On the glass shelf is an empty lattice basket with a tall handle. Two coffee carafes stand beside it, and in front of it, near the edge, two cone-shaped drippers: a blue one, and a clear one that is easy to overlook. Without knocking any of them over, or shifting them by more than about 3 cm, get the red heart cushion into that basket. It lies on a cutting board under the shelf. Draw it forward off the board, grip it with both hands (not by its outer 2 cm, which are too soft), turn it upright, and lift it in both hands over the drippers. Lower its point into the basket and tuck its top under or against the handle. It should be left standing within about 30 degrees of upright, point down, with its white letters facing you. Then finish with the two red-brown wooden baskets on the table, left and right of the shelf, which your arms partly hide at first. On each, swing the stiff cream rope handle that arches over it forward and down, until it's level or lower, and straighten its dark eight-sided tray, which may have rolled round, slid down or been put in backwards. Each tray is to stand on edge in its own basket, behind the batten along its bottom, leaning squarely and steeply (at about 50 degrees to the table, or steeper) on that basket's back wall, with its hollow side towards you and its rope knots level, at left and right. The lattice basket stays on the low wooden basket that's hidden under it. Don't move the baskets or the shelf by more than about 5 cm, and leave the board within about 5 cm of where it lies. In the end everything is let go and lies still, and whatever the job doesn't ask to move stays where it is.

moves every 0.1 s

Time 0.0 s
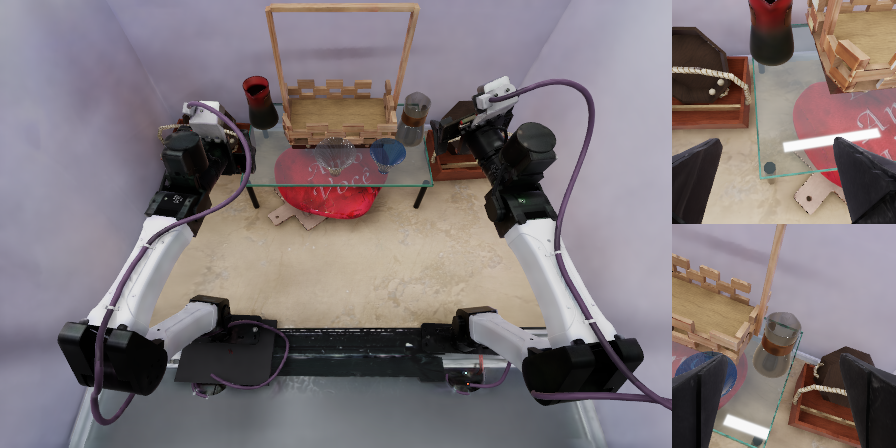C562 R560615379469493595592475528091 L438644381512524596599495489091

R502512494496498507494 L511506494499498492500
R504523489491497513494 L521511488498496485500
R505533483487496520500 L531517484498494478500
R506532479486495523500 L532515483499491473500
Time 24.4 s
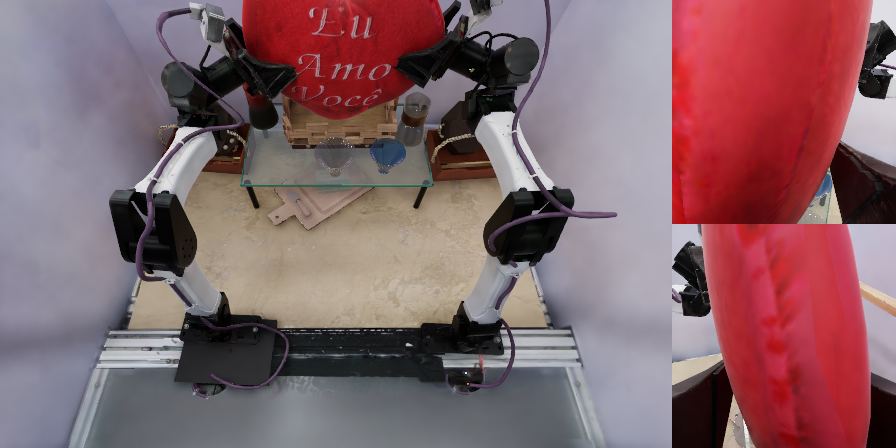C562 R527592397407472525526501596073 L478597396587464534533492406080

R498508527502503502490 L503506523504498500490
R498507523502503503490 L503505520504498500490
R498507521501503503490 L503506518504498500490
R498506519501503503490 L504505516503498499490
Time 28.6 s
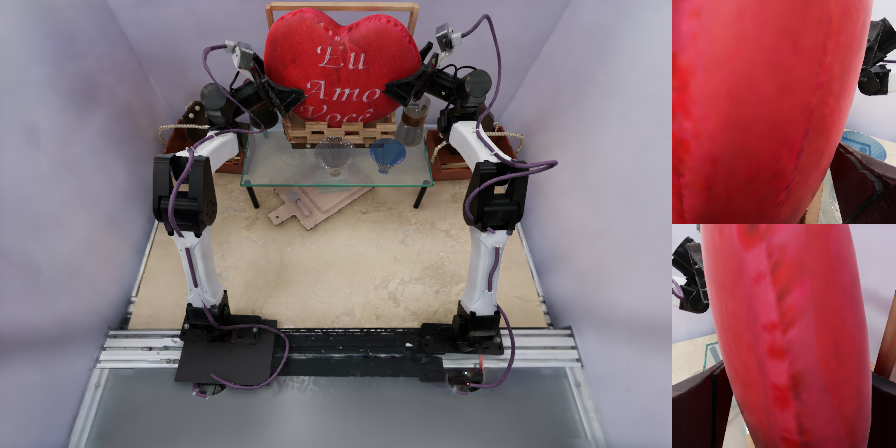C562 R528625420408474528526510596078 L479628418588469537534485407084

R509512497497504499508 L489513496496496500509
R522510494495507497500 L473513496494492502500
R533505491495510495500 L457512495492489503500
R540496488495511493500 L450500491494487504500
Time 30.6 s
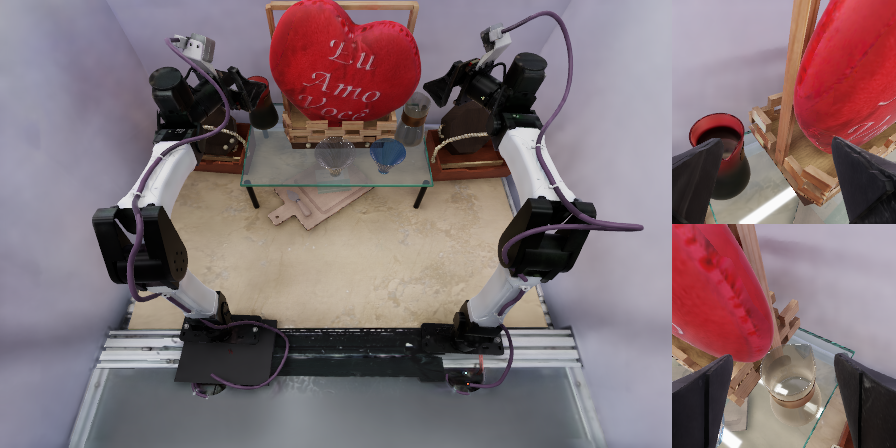C562 R563625417444506583583512555082 L446624415553495585584486447088

R538495464494508497500 L450514477487490504500
R539498465493509496500 L448515477486490505500
R538500466493509496500 L449515477486490505500
R534501467493508496500 L451512478487491506500
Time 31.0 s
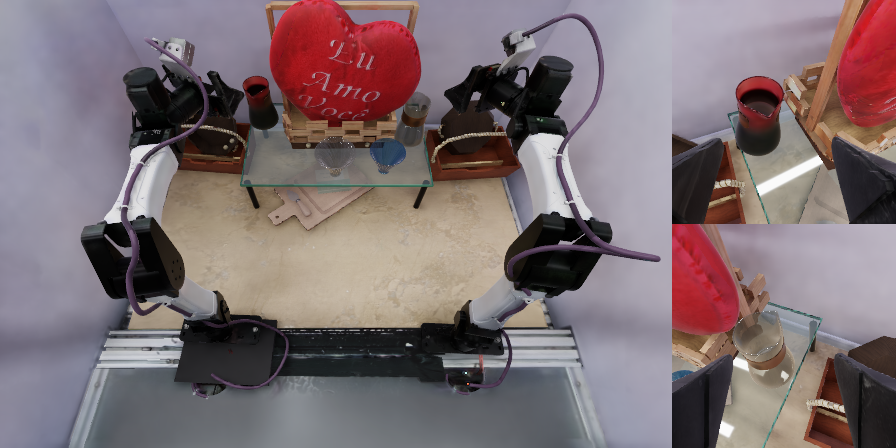C562 R576626411457515589590510542082 L432628411543508590590486459088

R535506469493509497465 L451510480488491506460
R536509471493510497465 L451510481489491506460
R535510473493510497475 L452511482490491506469
R535512476494510497500 L453517485489491506500
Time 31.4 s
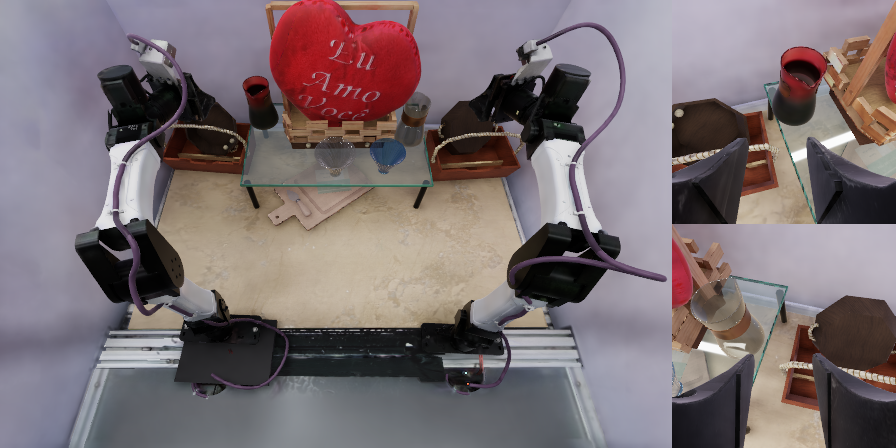C562 R588631406471526592596507528047 L418631408532520593595491469048

R535513479494510497500 L454521489489491506500
R533514481495509497500 L456523492490491505500
R522506485498505499500 L466522495491493502500
R518504487499504500500 L470524496491494501500
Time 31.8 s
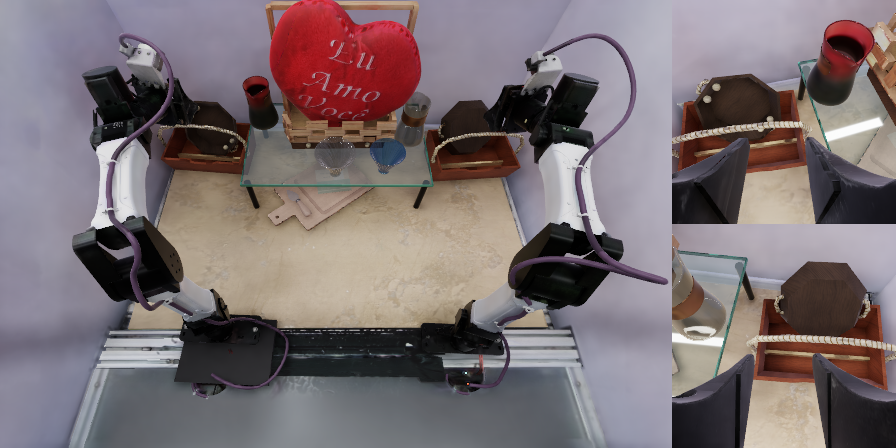C562 R599638403484535592599502516047 L407635407522529593597496478047

R514502489500503501500 L473520497493495500500
R513501490500503501500 L474516497494495500500
R512501490501502501500 L474514497495495499500
R510501491501501502500 L478512497496496499500
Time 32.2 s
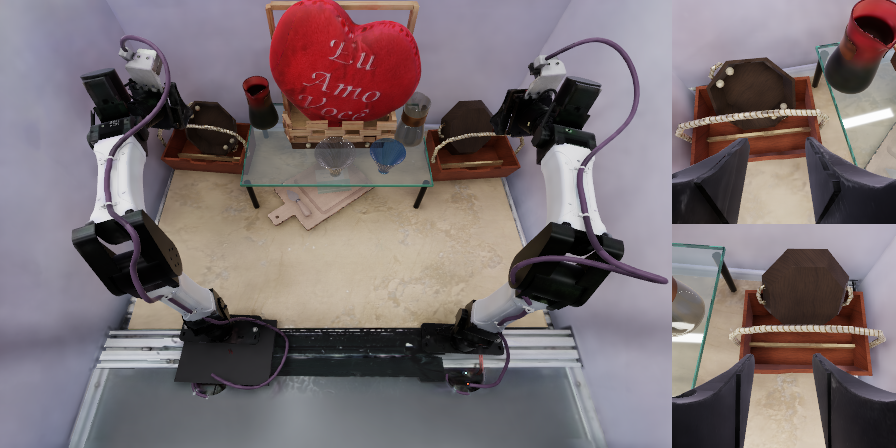C562 R604641402491539592600499510047 L402639407518535592598499482047

R507501492501500503500 L480510497496497498500
R506499493502500503500 L482509496497497498500
R505499494502500503500 L482508496497497498500
R505500494502500503500 L483509496497497498500
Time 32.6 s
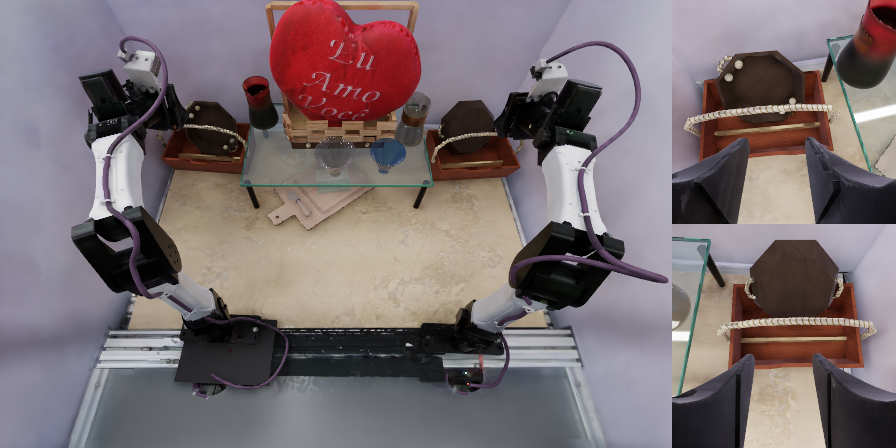C562 R606642401495540591600498507047 L400641408515537592599501483047

R505499494502499503500 L484509496497497497500
R503498495503498504500 L486507497498497497500
R500497495503498505500 L488506496498498496500
R497497496503497505500 L489504496499498496500
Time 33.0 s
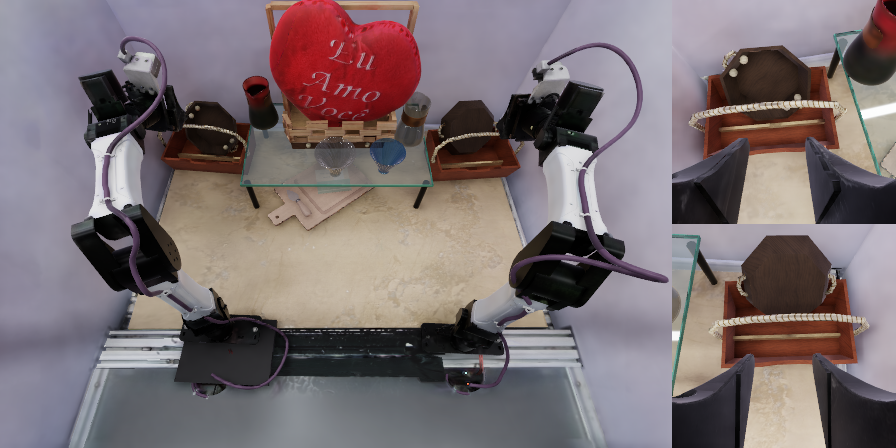C562 R608643401498541591600496504047 L398642408514539591599502485047

R496496496503497505500 L490503496499498496500
R496495497503497505500 L490503496499498496500
R495495497503496505500 L491503496499498495500
R495494497504496505500 L493503496500499495500
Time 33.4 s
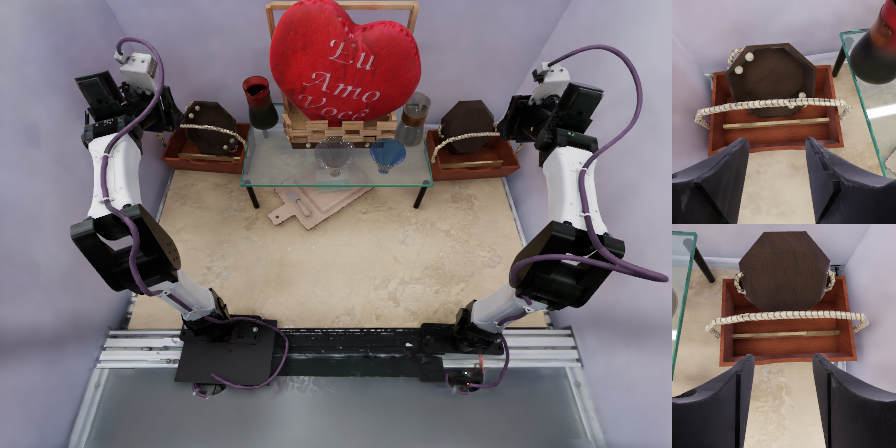C562 R609645400498542591600497504047 L395643407512539591599502487047

R495492498504496504500 L498502498500500496500
R493490499504497503500 L503502499500502496500
R493486501505497502500 L505502500500502497500
R495487501504498501500 L504502500
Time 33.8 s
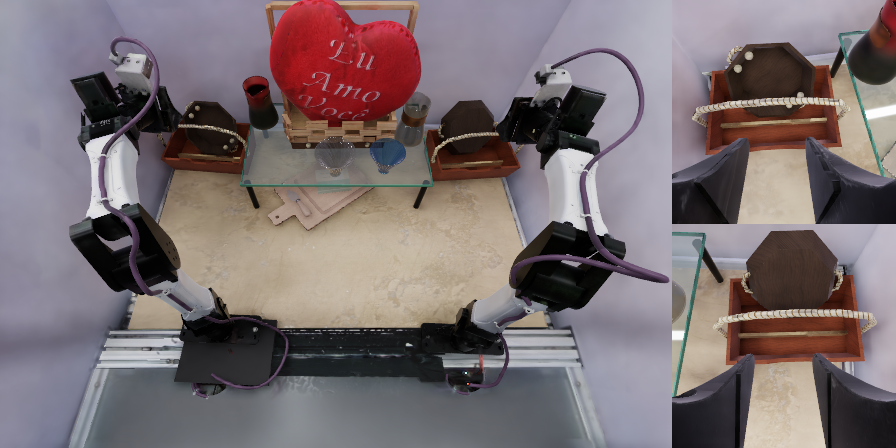C562 R608644399494540591600500506047 L395643407513538591599499486047

R497491501503499500500 L502503500
R499496501 L500503500
L500503500
L499503500
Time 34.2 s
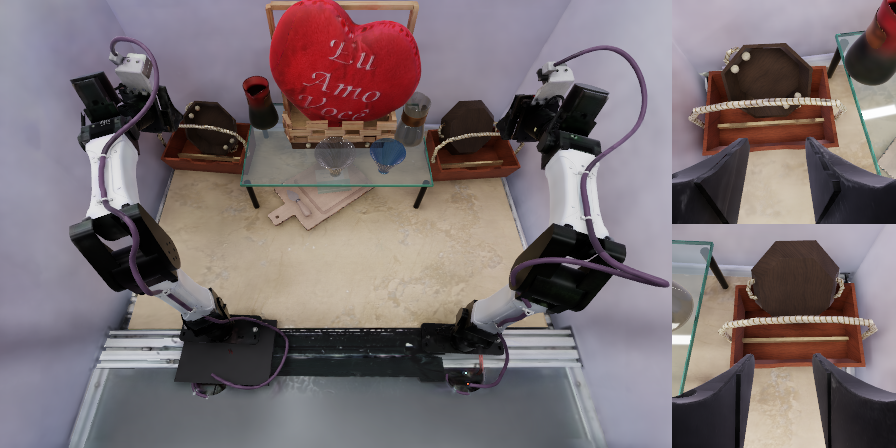C562 R608642400493538592600501507047 L396643407514538591599498486047

R502501500 L499503500
R502501500 L499503500
R502501500 L499502500
hold
hold
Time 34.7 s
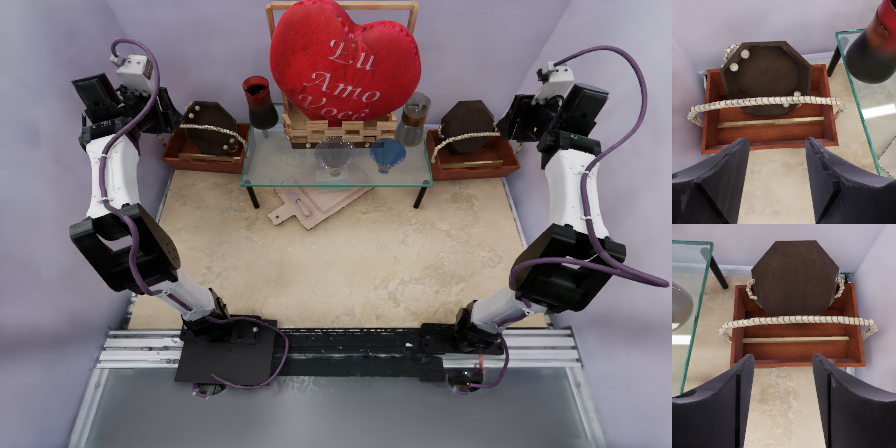C562 R608642400493538592600501507047 L396643407514539591599497486047

hold
hold
hold
R502510512496500499500 L499509512497499501500
R504519524492500499500 L499517524493498501500
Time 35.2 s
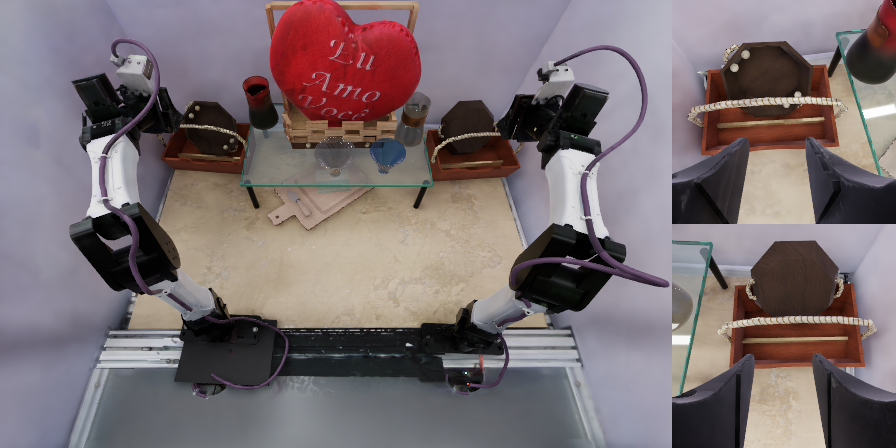C562 R608642400494538592600500507047 L395645408514539591599497486047

R506528534489500499500 L499524535490498502500
R502533530488499500500 L500515529492498503500
R499540527486499500500 L503512526492498503500
R499538527485499500500 L501509525492497503500
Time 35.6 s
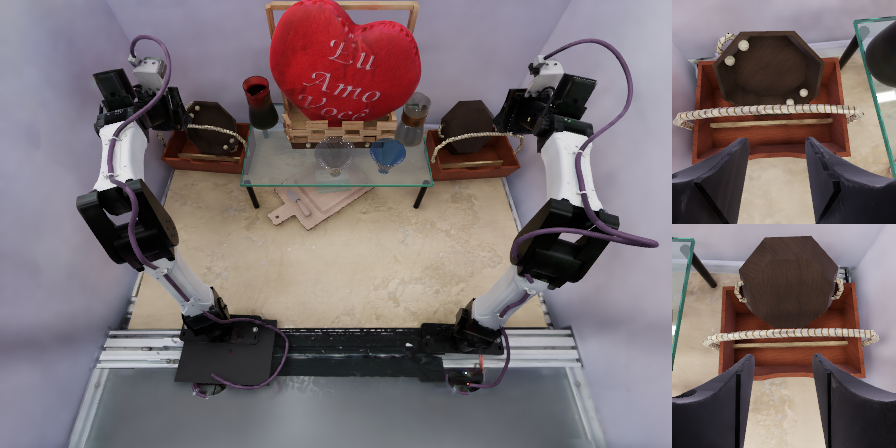C562 R610648409494545589600501506047 L395654416513548587599495488047

R501534534486499499500 L499511532491497504500
R499531527488499499500 L501512525492498503500
R498539523486499499500 L502519523490498503500
R498542522484498499500 L502519523489497503500
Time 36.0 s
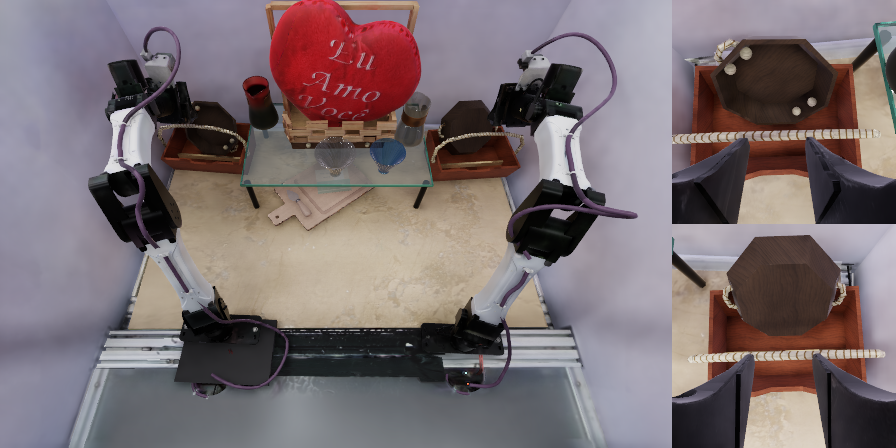C562 R612655419495553585600501506047 L394660426511554583599496490047

R499540531484498499500 L501516531489497504500
R498536523486498499500 L503513522491498503500
R496548510486498500500 L504524512490498502500
R495555499486499501500 L503532505489498502500
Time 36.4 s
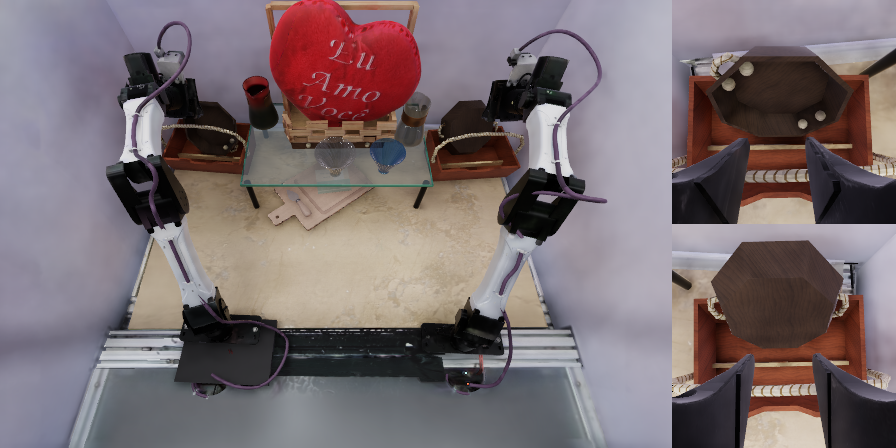C562 R613663429495560580600500506047 L394668436508561579600497492047

R496544499490499500500 L501523505493498502500
R496543492491498500500 L502517497496499502500
R496541484493498500500 L504511485498500502500
R496536475495498500500 L503505476
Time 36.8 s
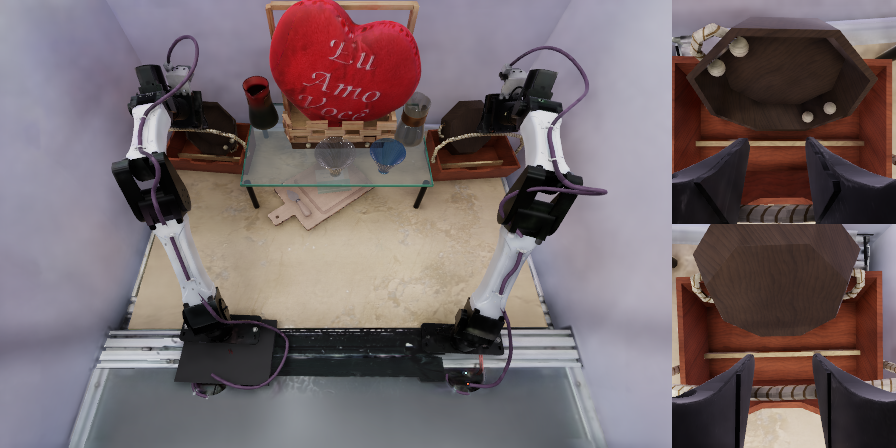C562 R613675426494567574600502506047 L394680435508568573600496493047

R498516469 L501494470502500503500
R500500500500500500500 L500500500500500500500
R500500500500500500500 L500500500500500500500
R504486519504500499500 L499497506
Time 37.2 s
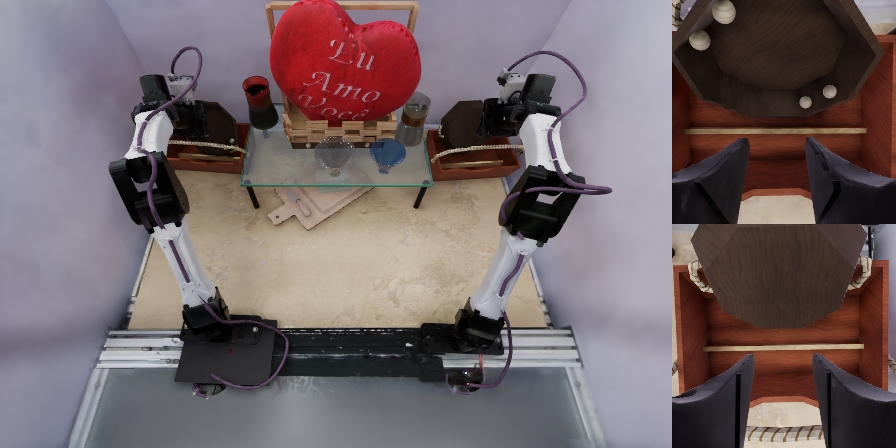C562 R613673426495566575600500507047 L394684432508569572600496493047

R502502507 L502503495
R499515499496500501500 L502499496
R499516499496500502500 L501496497
R499516499496500502500 L501496497
R499521488492500502500 L501494489
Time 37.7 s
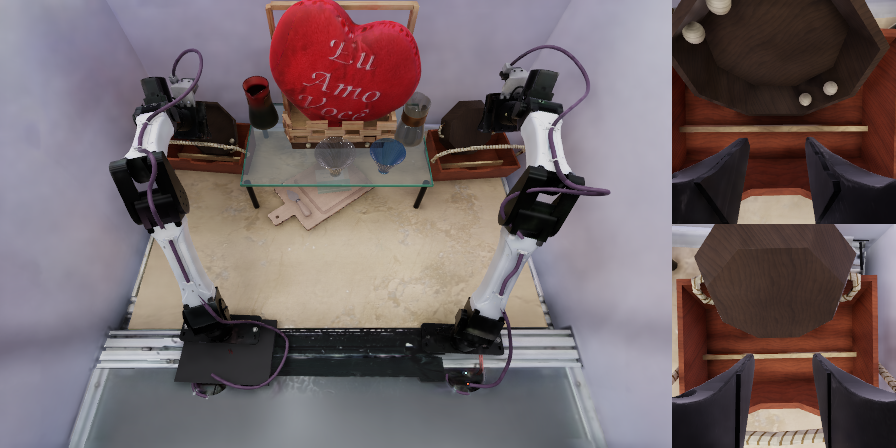C562 R613672427495565576600500507047 L394686431509570571600495493047

R497526479488499501500 L500492482499500501500
R497528470486499501500 L500489475499500502500
R496529465485498501500 L498475475502500503500
R497523464489498500500 L497466475504501505500
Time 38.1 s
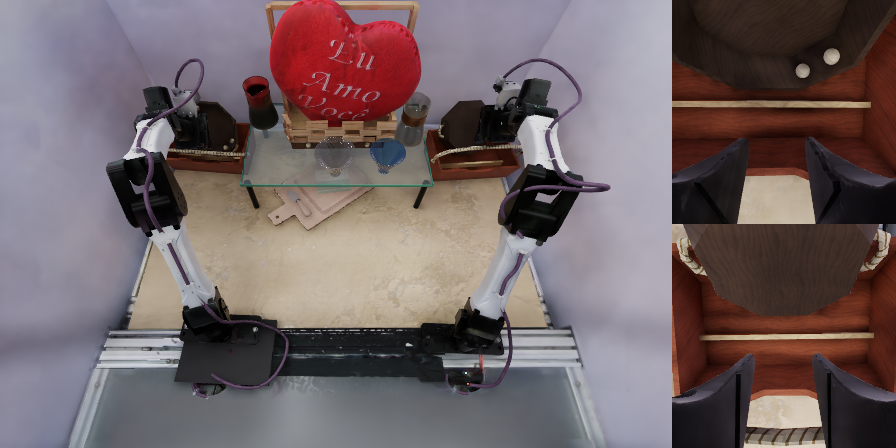C562 R612682421493573568600503507047 L395690423509574566600493493047

R500511466495499499500 L496464475506501505500
R502503466501499499500 L495475473507501505500
R505496470507500498500 L495487472508501504500
R506498474512499498500 L495502473511501503500
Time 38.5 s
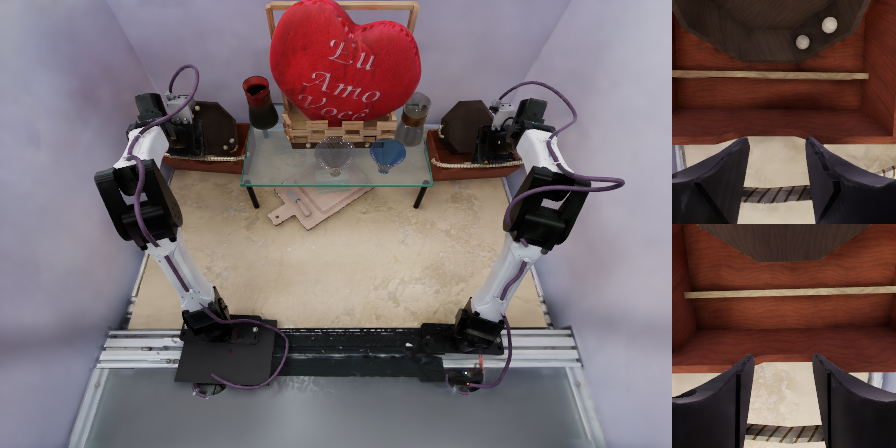C562 R612691409493578562600505506047 L394688414508573568600495494047

R505502476515499498500 L496511477513501502500
R504499486514498498500 L496504488514501503500
R503505490515497498500 L496504497516502503500
R503509494517497498500 L496505503519502503500
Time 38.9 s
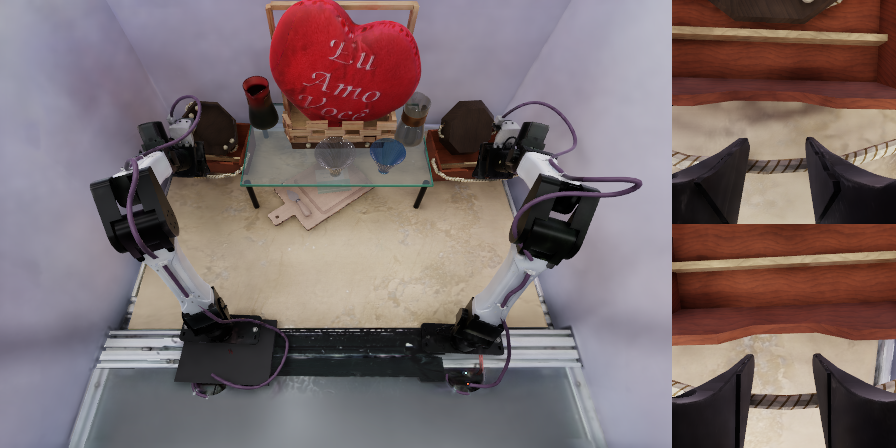C562 R613696401493574567600504505047 L394698406508571570600495494047

R502509493516497498500 L497503503518502503500
R502515495515498499500 L497510506517502503500
R503516502517498498500 L496512512516501503500
R502513503515498498500 L496511513515501503500
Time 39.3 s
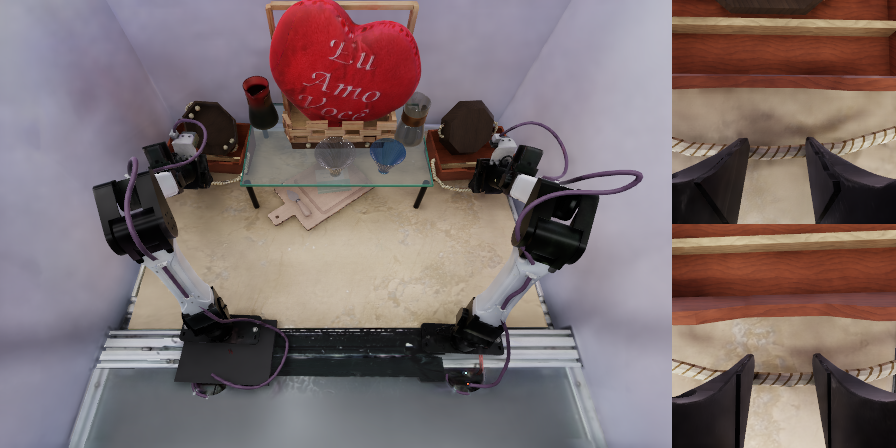C562 R612705398493565576600503507047 L394705404508561579600497493047

R502517504512499499500 L497492512511501502500
R502523505508499500500 L498471510507500501500
R502532507507499500500 L498452508505500500500
R500528504504499501500 L498452508505500500500
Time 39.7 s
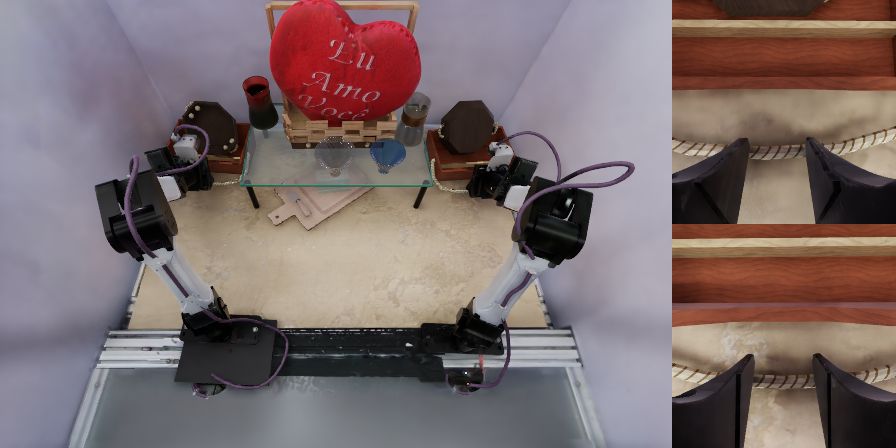C562 R613710400493559581600501508047 L394707405508558581600498492047

R500503501 L501448514506497498500
R499483495 L505454517505493496500
R498469493 L509461519503491493500
R498467493 L508467516502491495500
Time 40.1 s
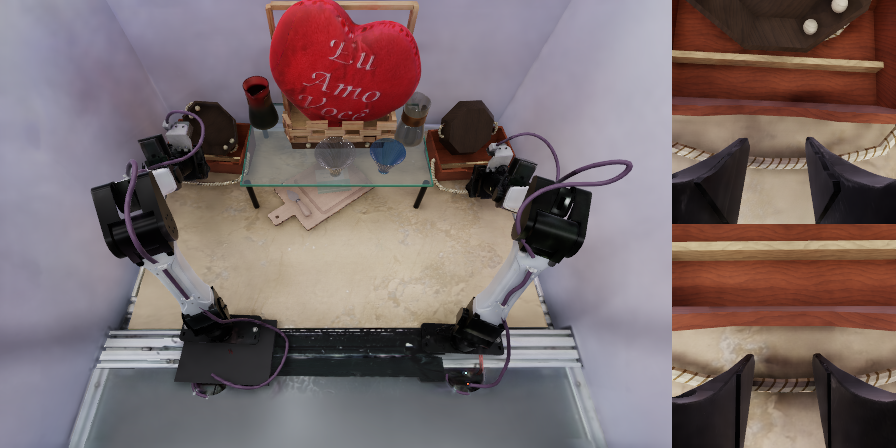C562 R613711401492557582600501509047 L393697408506555583600495496047

R499455499 L511468520503490494500
R501448504502500501500 L511470522504487493500
R500444506 L511470525504485492500
R499453504502500501500 L509473522504487494500
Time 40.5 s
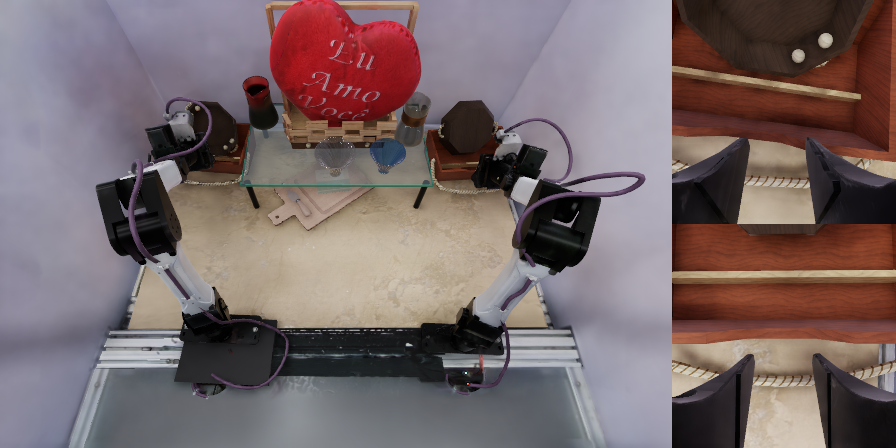C562 R614697402492557582600501508047 L398691414501554584599488506047

R498453507502500501500 L508477523504486493500
R496456510502500501500 L508482524503484492500
R495452515 L510483527503483490500
R496459512 L508487523502486492500
